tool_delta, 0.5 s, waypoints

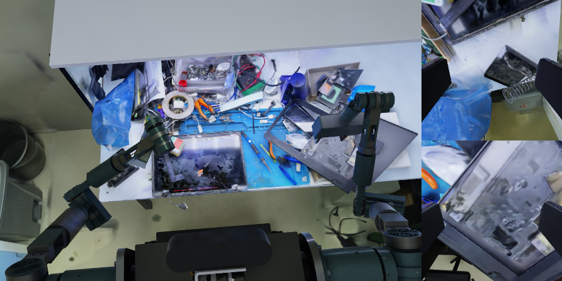R 395 1166 449, 0 100 1, 100 0 10, 80. L -231 1152 400, -25 96 7, -31 -1 -95, 73. Camera 1297, -1 94 35, 100 1 0

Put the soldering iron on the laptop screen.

R498499501500500500500 L455530467491502485499
